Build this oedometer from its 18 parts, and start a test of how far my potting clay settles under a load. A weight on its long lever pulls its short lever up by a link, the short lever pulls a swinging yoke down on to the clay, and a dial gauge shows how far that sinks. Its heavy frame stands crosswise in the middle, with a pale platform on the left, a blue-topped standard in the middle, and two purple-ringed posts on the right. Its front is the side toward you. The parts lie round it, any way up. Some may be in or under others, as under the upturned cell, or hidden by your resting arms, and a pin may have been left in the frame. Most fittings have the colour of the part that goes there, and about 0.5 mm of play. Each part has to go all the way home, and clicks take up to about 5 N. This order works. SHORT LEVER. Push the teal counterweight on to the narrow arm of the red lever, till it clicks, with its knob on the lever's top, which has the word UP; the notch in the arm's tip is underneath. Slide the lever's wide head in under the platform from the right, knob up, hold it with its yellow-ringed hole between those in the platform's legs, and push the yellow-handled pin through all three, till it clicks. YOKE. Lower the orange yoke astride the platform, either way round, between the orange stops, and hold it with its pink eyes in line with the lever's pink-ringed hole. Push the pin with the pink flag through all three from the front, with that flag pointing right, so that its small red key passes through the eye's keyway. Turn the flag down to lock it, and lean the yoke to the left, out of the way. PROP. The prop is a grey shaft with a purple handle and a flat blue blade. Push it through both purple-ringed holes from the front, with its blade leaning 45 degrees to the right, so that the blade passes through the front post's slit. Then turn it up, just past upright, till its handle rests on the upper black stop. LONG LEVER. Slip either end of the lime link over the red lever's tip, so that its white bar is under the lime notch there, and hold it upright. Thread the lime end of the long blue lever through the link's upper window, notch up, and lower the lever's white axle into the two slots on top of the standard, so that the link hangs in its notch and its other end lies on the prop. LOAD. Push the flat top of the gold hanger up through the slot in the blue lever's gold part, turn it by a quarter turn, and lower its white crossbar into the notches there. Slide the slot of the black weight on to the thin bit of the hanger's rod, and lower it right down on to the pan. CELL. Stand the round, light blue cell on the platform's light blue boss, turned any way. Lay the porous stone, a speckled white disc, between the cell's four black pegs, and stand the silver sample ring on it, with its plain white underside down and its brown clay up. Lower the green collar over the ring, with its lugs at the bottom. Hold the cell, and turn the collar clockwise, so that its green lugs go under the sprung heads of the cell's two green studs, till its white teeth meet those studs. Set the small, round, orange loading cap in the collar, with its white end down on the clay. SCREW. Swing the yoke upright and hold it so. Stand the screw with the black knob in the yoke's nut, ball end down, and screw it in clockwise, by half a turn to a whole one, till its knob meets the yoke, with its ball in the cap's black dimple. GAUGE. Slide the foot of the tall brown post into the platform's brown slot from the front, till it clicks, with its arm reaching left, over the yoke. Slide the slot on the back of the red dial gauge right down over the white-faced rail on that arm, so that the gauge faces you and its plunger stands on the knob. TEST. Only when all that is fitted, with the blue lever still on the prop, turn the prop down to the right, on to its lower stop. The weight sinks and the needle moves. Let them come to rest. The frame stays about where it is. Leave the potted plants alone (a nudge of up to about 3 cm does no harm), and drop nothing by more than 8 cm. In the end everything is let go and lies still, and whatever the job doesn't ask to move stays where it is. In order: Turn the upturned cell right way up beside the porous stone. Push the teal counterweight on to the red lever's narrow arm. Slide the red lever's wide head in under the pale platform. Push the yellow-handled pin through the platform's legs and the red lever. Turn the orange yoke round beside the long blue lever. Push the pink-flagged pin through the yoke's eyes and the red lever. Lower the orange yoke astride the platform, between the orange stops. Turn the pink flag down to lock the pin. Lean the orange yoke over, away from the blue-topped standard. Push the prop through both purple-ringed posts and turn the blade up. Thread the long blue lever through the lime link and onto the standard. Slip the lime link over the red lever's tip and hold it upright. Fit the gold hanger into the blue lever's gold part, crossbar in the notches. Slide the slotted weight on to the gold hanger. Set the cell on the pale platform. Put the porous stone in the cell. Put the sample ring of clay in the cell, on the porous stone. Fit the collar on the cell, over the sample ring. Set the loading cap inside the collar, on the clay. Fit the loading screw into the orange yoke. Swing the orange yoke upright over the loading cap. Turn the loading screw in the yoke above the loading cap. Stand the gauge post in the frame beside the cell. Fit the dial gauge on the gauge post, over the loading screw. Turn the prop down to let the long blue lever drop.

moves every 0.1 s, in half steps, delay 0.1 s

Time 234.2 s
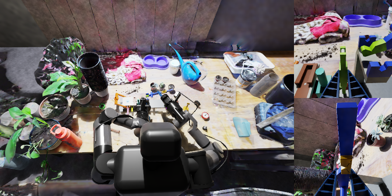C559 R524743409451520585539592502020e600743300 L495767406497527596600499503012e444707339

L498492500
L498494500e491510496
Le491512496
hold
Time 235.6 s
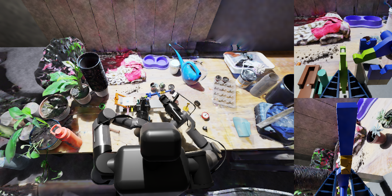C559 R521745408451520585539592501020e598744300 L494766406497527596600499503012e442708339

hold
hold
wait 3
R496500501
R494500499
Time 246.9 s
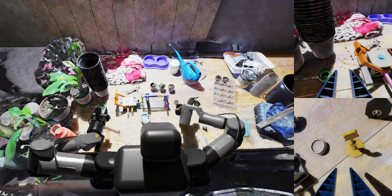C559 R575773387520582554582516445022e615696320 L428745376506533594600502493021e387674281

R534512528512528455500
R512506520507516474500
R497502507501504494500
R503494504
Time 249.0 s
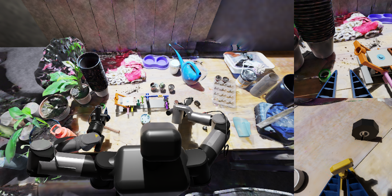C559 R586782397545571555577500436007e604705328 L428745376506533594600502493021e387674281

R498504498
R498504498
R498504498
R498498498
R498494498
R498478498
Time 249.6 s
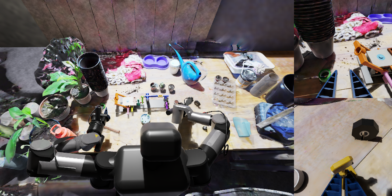C559 R585782397545571554577500436005e604705328 L428745376506533594600502493021e387674281

R500462500
R503448504
R503442504
R501460506
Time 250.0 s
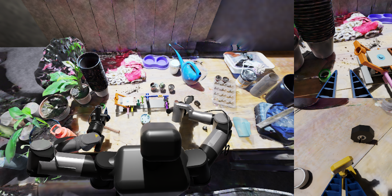C559 R585775396545572553577499436005e605702328 L428745376506533594600502493021e387674281

R501484506
hold
hold
R452478505505494515496 L550502517483500487500
R402456508510488531496 L598504535465502474500
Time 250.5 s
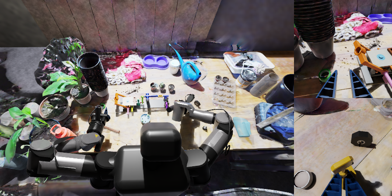C559 R583771396543572554577502437005e606700328 L428746377505536593600500495021e387674282

R380440510513486536496 L639488548462510468500
R385438507512488534496 L639486549462510468500
R390430500512488534496 L644486553459508467480e535506599
R391424492512488534496 L646484552457508467480e546504607
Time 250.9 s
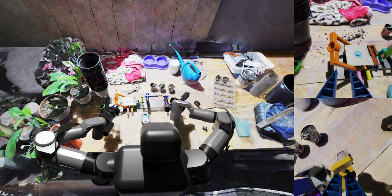C559 R560760397520575563579526444005e606697329 L449748384516559579598479496015e391675295

R399416480512490534496e498496502 L648486552457508465492e559502609
R405414469512492532496e498498502 L646486552457506465500e569502607
R400460455501488516496 L640486551457506467500
R393504449490484500496 L629490549460506469500
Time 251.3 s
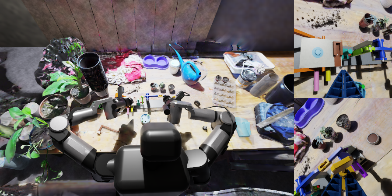C559 R540745392499573569574547452005e603696331 L477748393535575556590457503000e402676315

R383536463487480486496 L622492547462504470500
R383550481487476476496 L620496543460504473500
R400572498488482470496 L622498543460504471500e613572575
R421586513490490467496 L622500543458504469500e634576565
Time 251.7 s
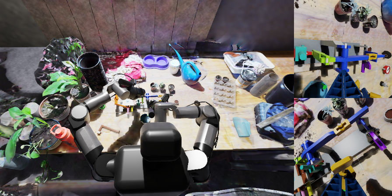C559 R517753386499579562585533459005e584699341 L502747402553579531579441515000e420683332

R496586533499500460496e411506514 L573502521474502482500
R560574550510508455496e446500506 L527500505493500493500
R597564551513510461496 L504498499
R602564536511506470496
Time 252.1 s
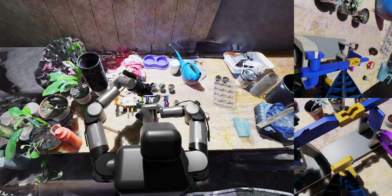C559 R520770394522575562590509458005e567702344 L514747406561577519573436523000e435691339

R565544541505504483496
R523520549499504494496
R498504553
R496502554
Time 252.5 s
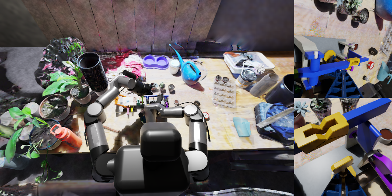C559 R530777403531571564590500456005e567705343 L514747406561576519573436523000e435691339

R498500531
R498498509
hold
hold
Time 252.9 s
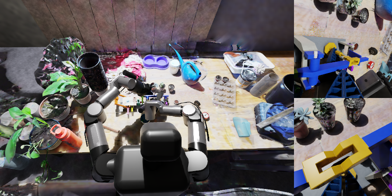C559 R530778408531570564590500456005e565705343 L514747406562576519573436523000e435691339

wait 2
R498498500 L500506502
R498496498 L502512502
R498498498 L502512502
L500512500
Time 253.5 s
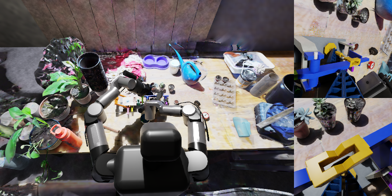C559 R530777408531570564590500456005e565705343 L515748406562576519573435522000e435692339

L498514502
L498514500
L500508500
L500504500
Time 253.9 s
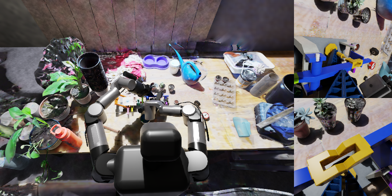C559 R530777408531570564590500456005e565705343 L515750406562576519573435522000e435692339

L500504500
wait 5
R500496500
R500494500
R500492502
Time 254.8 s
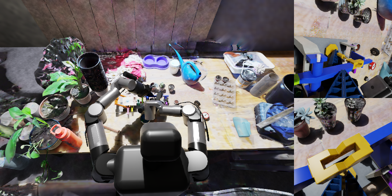C559 R529777408531571564590500456005e565705343 L515750406562576519573435522000e435693339

R502492502
R502492502
R502492502
R504492501
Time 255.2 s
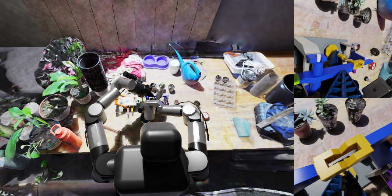C559 R529776408531571564590500456005e565704344 L515750406562576519573435522000e435693339

R503490504
R503490504
R503492504
R503494504
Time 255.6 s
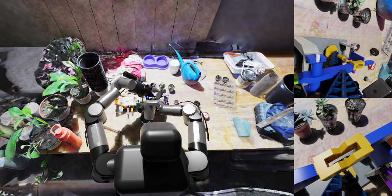C559 R529775407531571563590500456005e565703344 L515750406562576519573435522000e435693339

R503494504
R503494506
R503496504
R502498502
hold
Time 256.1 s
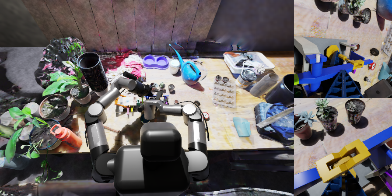C559 R529774408531570564590500456005e565703344 L515750406562576519573435522000e435693339

hold
hold
R502498500500498500496
R502492500
R500488500
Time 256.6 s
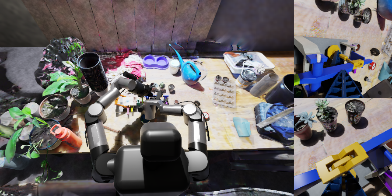C559 R529774408531570564590500456005e565703344 L515750406562576519573435522000e435693339

R498486500
R500492500
hold
hold
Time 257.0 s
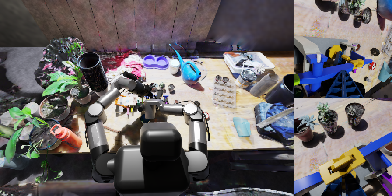C559 R529772408531570564590501457005e566702344 L515750406562576519573435522000e435693339

hold
R500496498
R500494498502500500496
R498492500
R500492500
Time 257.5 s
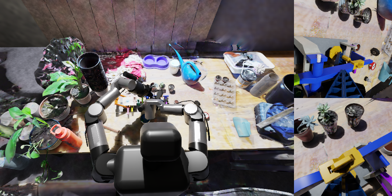C559 R529771408531570565590501457005e566701344 L515750406562576519573435522000e435693339

R500490500
R500488500
R498488500
R498488500
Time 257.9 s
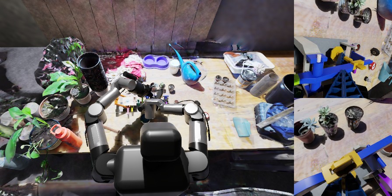C559 R529769408531570565590501457005e566700344 L515750406562576519573435522000e435693339

R500492500e496484503
Re496488503
hold
hold
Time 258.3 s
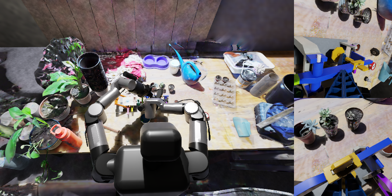C559 R529768408531570565590501457005e566698344 L515750406562576519573435522000e435693339

hold
R500506500
R500512500
R500514500
R500516500
R500516498500502500496
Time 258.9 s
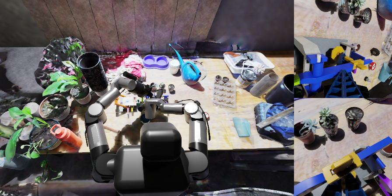C559 R529769408531569565590501457005e566699344 L514750406562576519573435522000e435693339

R500516498
R500514498
R500512498498502498496
R500508498
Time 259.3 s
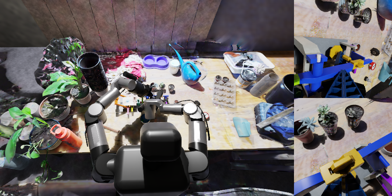C559 R529771408531569565590501456005e565700344 L515750406562576519573435522000e435693339

R500506498
R500504498
R500504498
R500504498
hold
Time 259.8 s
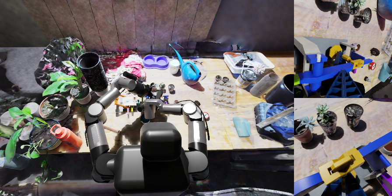C559 R530772408532570564589500455005e565701344 L515750406562576519573435522000e435693339

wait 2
R498496498
R498494498500498502496
R498490500
R500486502
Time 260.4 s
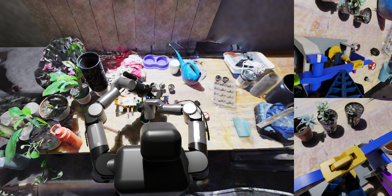C559 R529772408531570564590500456005e565701344 L515750406562576519573435522000e435693339

R500486502
R501484504
R501486504
R501490504
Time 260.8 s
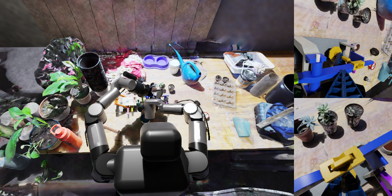C559 R529770408531570564590500456005e566700344 L515750406562576519573435522000e435693339

R500494502
R500494502
R500494502
R500496502
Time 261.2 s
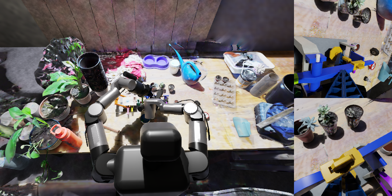C559 R529770408531570564590501456005e566699344 L515750406562576519573435522000e435693339

hold
hold
hold
R500504502
R500510502
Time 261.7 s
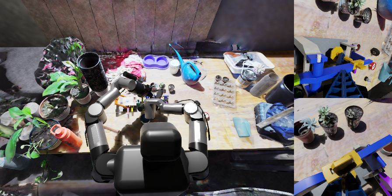C559 R529769408531570564590501456005e566699344 L514750406562576519573436522000e435693339

R500514500500500498496
R500514498
R500514498
R500510498
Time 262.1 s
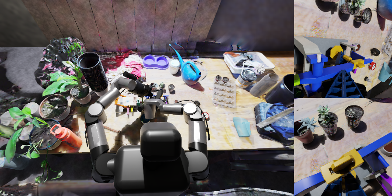C559 R529771408531569565590501456005e565700344 L514750406561576519573436522000e435693339

R500506498
R500504498
R500504498
R500504498
R500504498
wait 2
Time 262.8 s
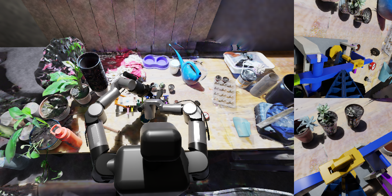C559 R529772408532570565590500456005e565701344 L514750406562576519573436522000e435693339

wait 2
R498498500502500500496
R498494498
R500492498
R500490500
R500486502
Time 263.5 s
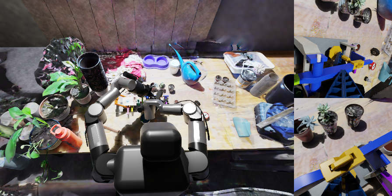C559 R529771408532569565590500456005e565700344 L515750406562576519573435522000e435693339

R500484502
R501482504
R499486504
R499488504 L498504500
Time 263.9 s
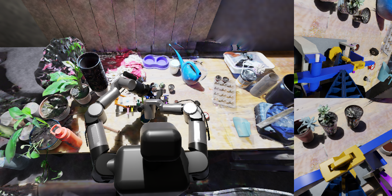C559 R529770408532570565590500456005e565700344 L515750406562576519573435522000e435693339

R499490504 L498504500
R499490504 L498504500
R499492504 L498504500
R499492504 L498504500
R498494502 L498506500
R500494502 L498506498
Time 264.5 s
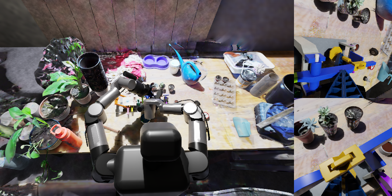C559 R529769408532569565590500456005e565699344 L515749406562576519573435522000e435692339

R500496502 L498506498
L498506498
L498508498
L498508498
R500504502 L498508498
R500510502 L498508498
R500510500 L498508498
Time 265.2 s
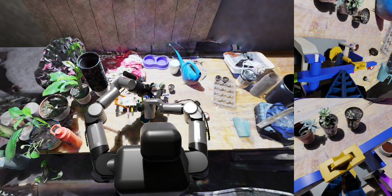C559 R529769408532569565590501456005e565699344 L515749407562576520572435522000e435692339

R500514498500498500496 L498508498
R500518498 L498508498
R501516496 L498506498
R502512498 L498504498
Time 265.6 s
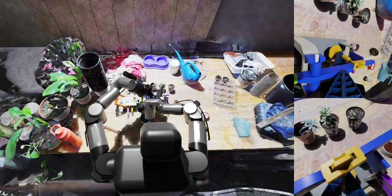C559 R529770409531569566590501457005e565700344 L515750406562576519573435522000e436693339

R502512498
R502510498
R502508498
R502508498
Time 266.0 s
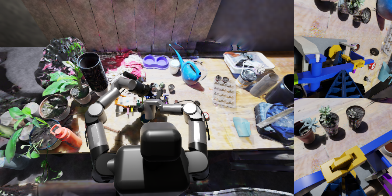C559 R529771409531569566590501457005e565700344 L515750406562576519573435522000e436693339

R502508498
R502506498
R502504498
hold
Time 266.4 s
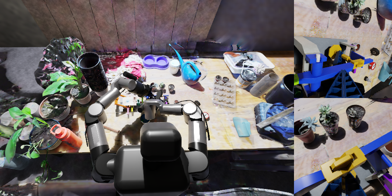C559 R529771409531569566590501457005e565701344 L515750406562576519573435522000e435693339

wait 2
R500498498
R499496496500498500496
R500494498
R500490500
R500488500
R500488500
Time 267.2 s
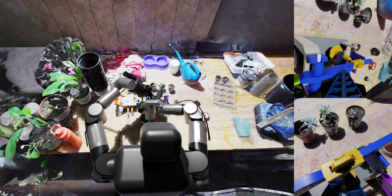C559 R529771408530569566591501458005e566700344 L514750406562576519573436522000e435693339

R500486500
R500486500
R498486500
R500490500
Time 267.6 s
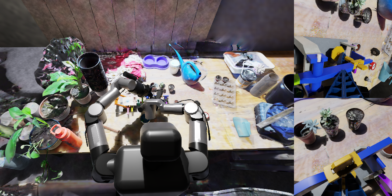C559 R529768408530569566591501457005e566699344 L514750406562576519573436522000e435693339

R500494500
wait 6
R500508500
R500514500
R500514500
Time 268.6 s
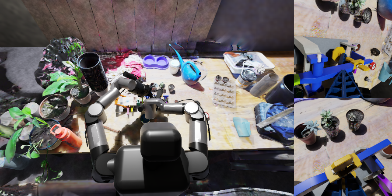C559 R529768408530569566590501457005e566698344 L514750406561576519573436522000e435693339

R498514498
R498516498498500498496
R500518498
R500516498
